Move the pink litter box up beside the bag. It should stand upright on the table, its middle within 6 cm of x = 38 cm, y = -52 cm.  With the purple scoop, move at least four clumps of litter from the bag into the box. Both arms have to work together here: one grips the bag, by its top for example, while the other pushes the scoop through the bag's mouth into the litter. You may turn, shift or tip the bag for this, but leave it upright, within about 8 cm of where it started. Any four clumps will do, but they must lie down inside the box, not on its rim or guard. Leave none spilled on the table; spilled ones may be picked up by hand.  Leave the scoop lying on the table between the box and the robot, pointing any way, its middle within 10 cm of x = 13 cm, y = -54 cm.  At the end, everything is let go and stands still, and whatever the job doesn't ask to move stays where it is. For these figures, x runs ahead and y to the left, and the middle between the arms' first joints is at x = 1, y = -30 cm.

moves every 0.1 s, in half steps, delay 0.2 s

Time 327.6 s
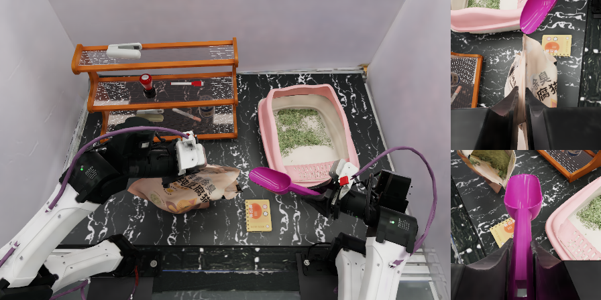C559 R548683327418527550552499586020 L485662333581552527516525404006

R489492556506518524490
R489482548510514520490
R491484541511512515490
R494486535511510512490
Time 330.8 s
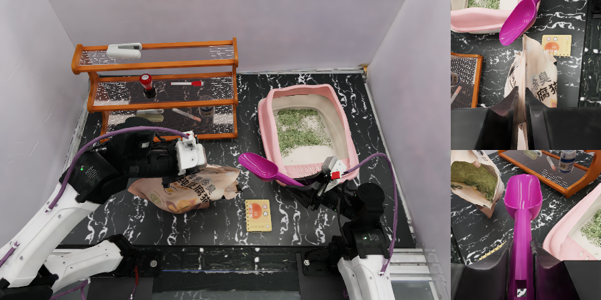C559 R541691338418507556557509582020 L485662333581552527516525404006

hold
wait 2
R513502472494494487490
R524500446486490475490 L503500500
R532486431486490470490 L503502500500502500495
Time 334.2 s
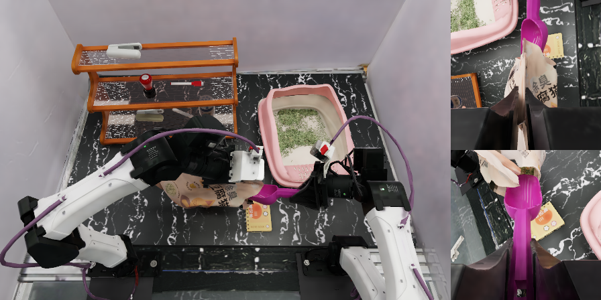C559 R541688328412541525542541581020 L507665330570570515492528404006

R492512485491498519490 L502498509508492512495
R492508485492498518490 L498496510508490509495
R492504485492498515490 L492494510508490506495
R492500485494498514490 L490492509508490506495
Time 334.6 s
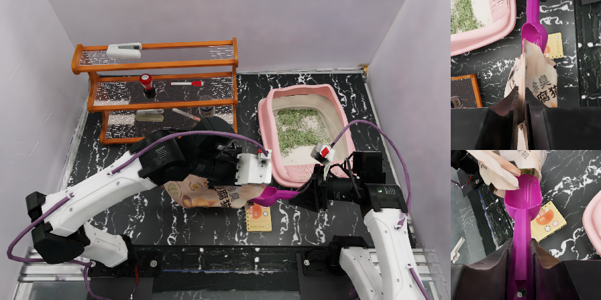C559 R541691328411538525541543580020 L509666329568572514490528405006

R492500485494498514490 L488492511507490505495
R492500485494498514490 L488492511507490505495
R492502485492496512490 L488492511507490505495
R492500485492496512490 L488492511507490505495
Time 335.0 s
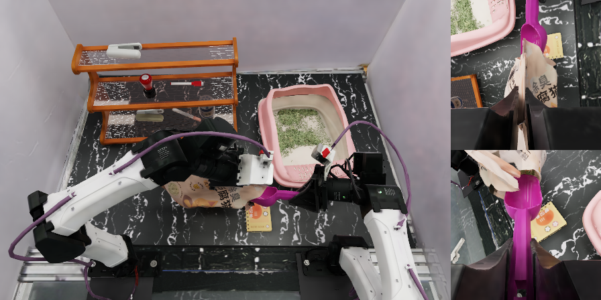C559 R541691328411537526541543580020 L509666329567573514490528405006

R493496490495496510490 L488492511507490505495
R496498493495498507490 L488492511506490503495
R497500494 L491492511504492502495
L494494508504496499495
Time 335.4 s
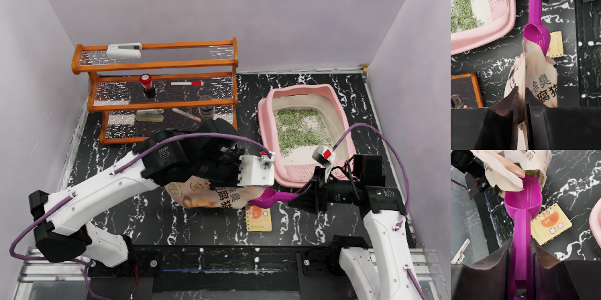C559 R540691326409534524538547580020 L509666329566574516490529405006

L498494507
L500496506
L500496506
L500496506
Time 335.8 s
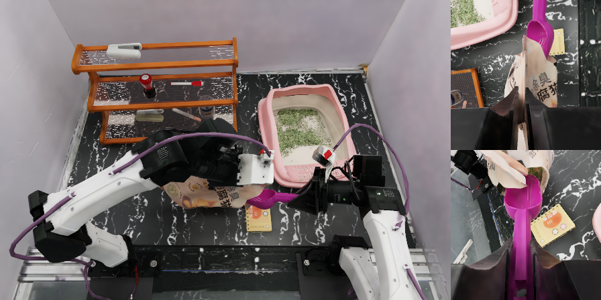C559 R540691326408532523537548579020 L508666329565574518493529405006

L501496504
L501496504
L501496501
L500496503
L501496501
L503496503
L504498502
L506498503
L506498503
L504498504
L504498504
R495502510 L506498503
R492504515501502499490 L506498503
R493506520 L506498503
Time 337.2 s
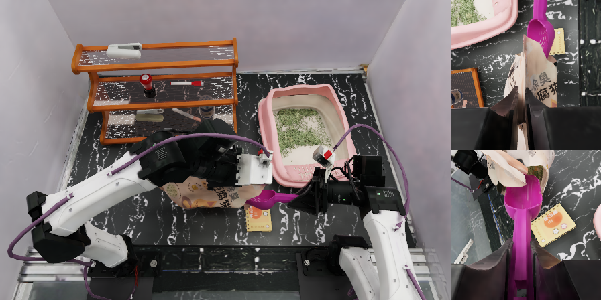C559 R540691326408532523537549579020 L508665329565574518493529405006

R492506521506504497490 L506498503
R490506522507504496490 L504498502
R491504519507504496490 L504498502
R489506518506502497490 L504498504
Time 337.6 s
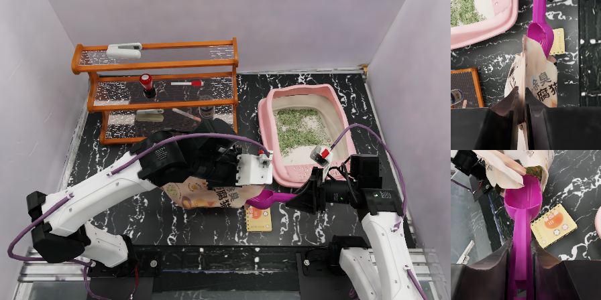C559 R539692326408533523537550578020 L508665329565574518493529405006

R492506518506502497490 L504498504
R492508515504500496490 L504498502
R495504515506502497490 L504498502
R498500515506502497490 L504498502
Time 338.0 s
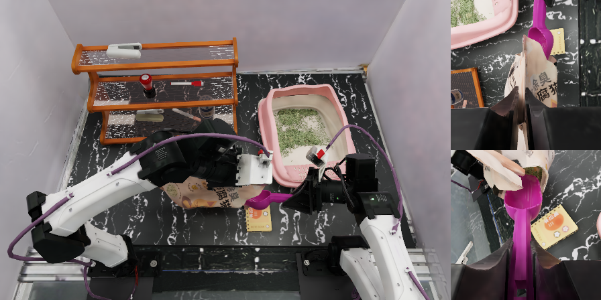C559 R537693327408533522537551578020 L508665329565574518493529405006

R499500514506502497490 L504498502
R501500513506502497490 L504498502
R501498513507502499490 L504498502
R501498513507502499490 L503498503
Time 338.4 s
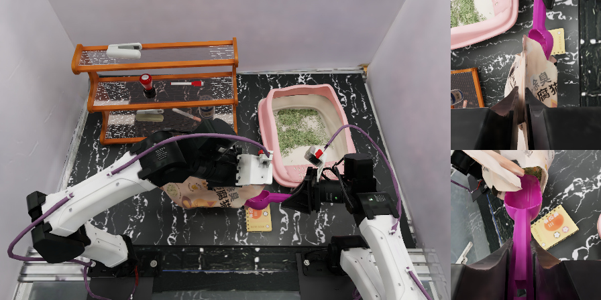C559 R537694327408534522537551578020 L508666329565574518493529405006

R499498511506502497490 L503498503
R500500508 L503498503
R500502503 L504498502
hold
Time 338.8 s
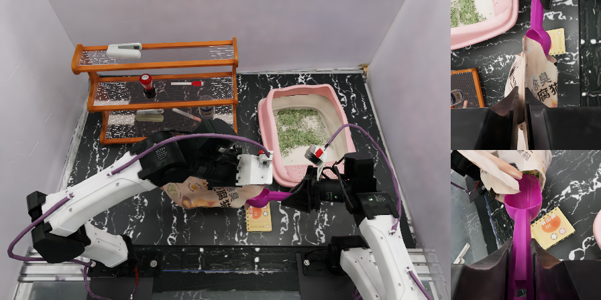C559 R537693328409534523538549579020 L508666329565574518493530405006

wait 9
R497500500
R494498500499500501490
R492496500500498503490
R489492499
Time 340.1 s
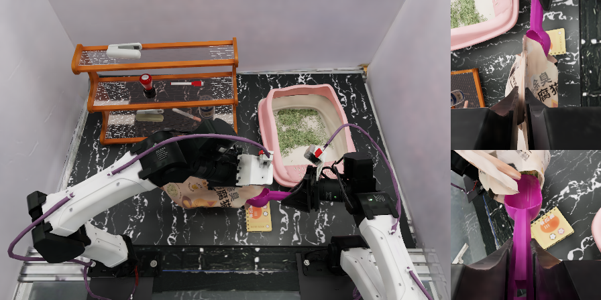C559 R536694328409534524539548579020 L508666329565574518492530405006

R493492501
R496492501
R498494504
R500494503
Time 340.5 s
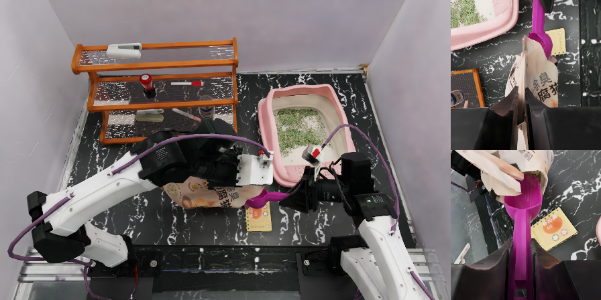C559 R535694328409534523538549578020 L508666329565574518492530405006

R499494501
R499496501
R499496501
hold
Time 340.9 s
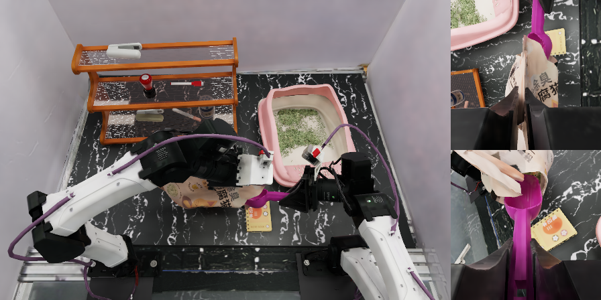C559 R535694328409534523538549578020 L508666329565574518492530405006

hold
hold
hold
R499500496
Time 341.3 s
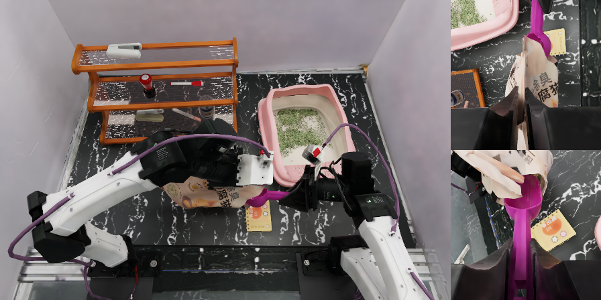C559 R535693328409533523538549579020 L508666329565574518492530405006

R499500493
R499502490
R499502490
R499504493
R502504496
R501504499
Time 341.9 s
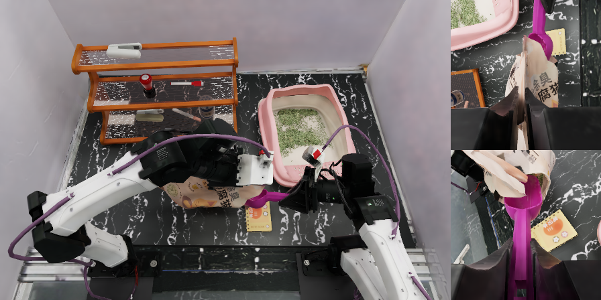C559 R535693327408532523537548580020 L508666329565574518492530405006

hold
hold
R501504499
hold
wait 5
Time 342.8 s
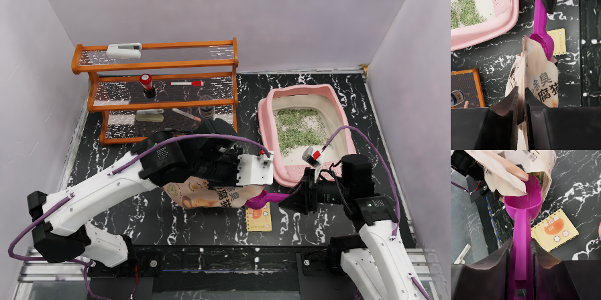C559 R535693327408533523537548579020 L508666329565574518492530405006

hold
R501502499497500500490
R502502496496500498490
R502502496
R502502493496500496490
R502502493496500496490
R500500494496500496490
R502496496
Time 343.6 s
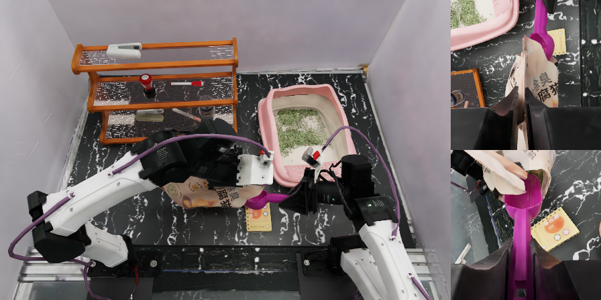C559 R535694326409534523538549578020 L508666329565574518492530405006

R500494494499498496490
R500492494
R500492494499496496490
R499492496
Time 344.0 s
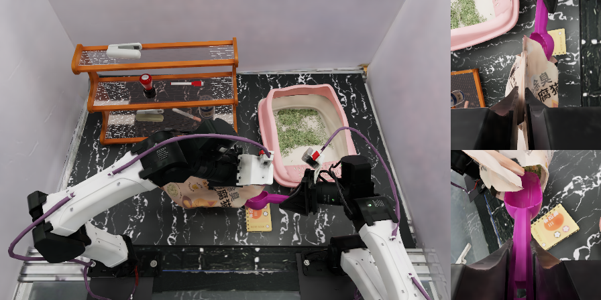C559 R536695326410536524540550577020 L508666329565574518492530405006

R497494497
R497494497
R497494497
R499494496
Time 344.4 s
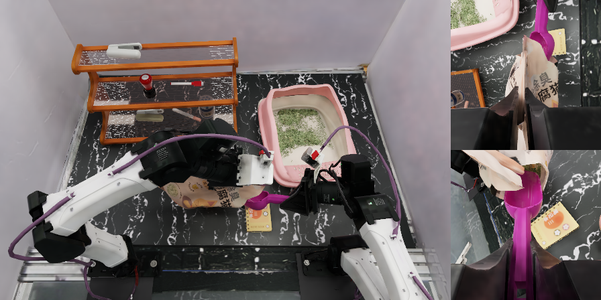C559 R536694326410538523541550577020 L508666329565574518492530405006

R497496497
R497496497
R497496497
R499498499
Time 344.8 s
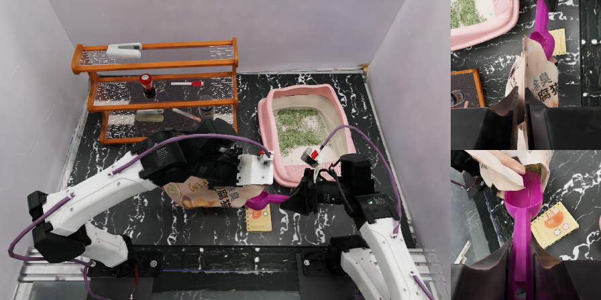C559 R536694326410538523540549577020 L508666329565574518492530405006

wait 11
R494498503
R491498508500502500490
R488498511
R487500512
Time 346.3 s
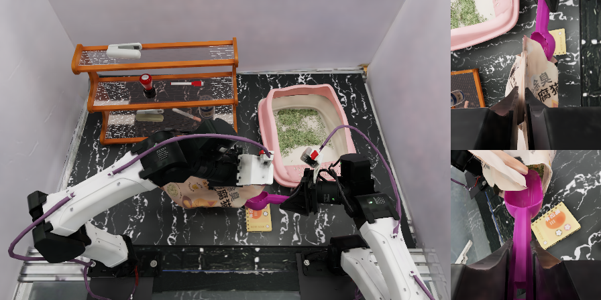C559 R535694325410537521539550577020 L508666330565574518492530405006

R489502515500506497490
R491506519499508496490
R493510522500510494490
R492510524500510494490
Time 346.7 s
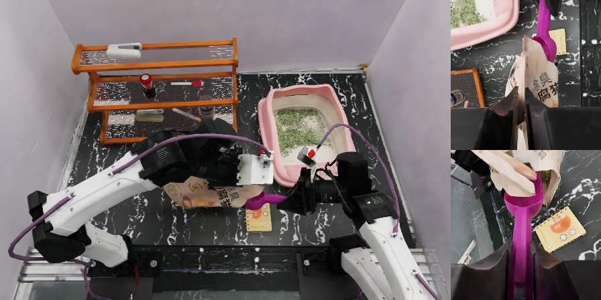C559 R533692325408536518535551579020 L508666330565574518492530405006

R492512524502510493490
R492512524502512493490
R492512524502512493490
R492510527502512493490
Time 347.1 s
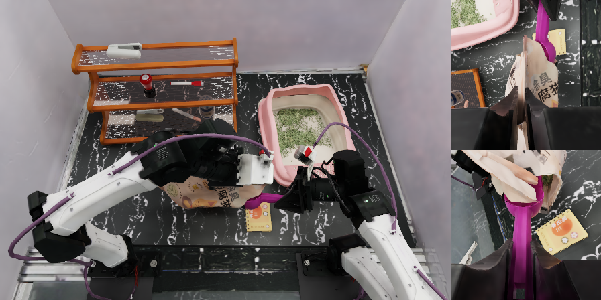C559 R531692326408536517535551578020 L508666330565574518493530405006

R500500500500500500490
R500500500
R503498500 L503498497
L503498497
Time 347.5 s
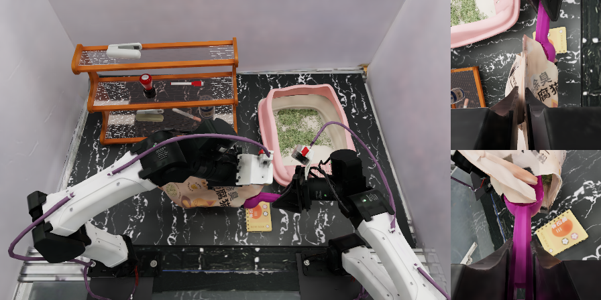C559 R530692326409537517536552578020 L507666330564574519493530405006

L504498496
L504498496
L503498497
R499498501
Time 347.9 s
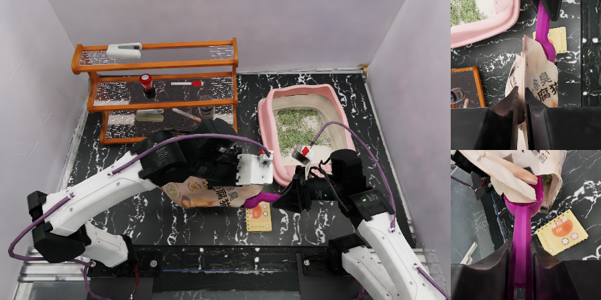C559 R530692326409537517535552578020 L507666330564574519493530405006

R495498507501496501490
R492500512
R491500517500494500490
R489500521503494500490
R489498524504494502490 L504498499
R490500525504496502490 L504500499
R489498526506496500490 L504500499
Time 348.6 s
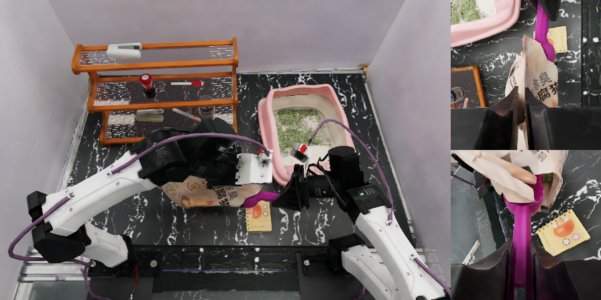C559 R530693327408537513533555577020 L507666330564575519494530405006

R493496522510500499490 L504500499
R496496520511500498490 L506500500
R498496518514502498490 L506500500
R498498521513504496490 L504500499
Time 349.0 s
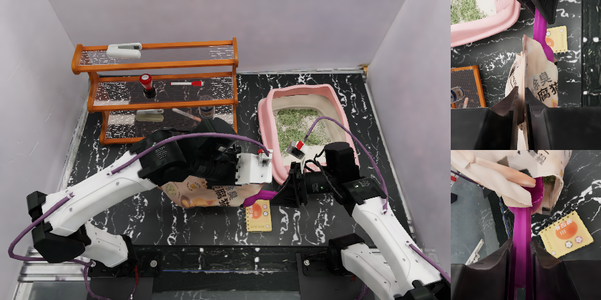C559 R529694328407536509530559575020 L507666330564575519494530405006

R499496520513504496490 L504500499
R499496520513504496490 L504500499
R499496520511504498490 L504500499
R499498520511504498490 L504500499
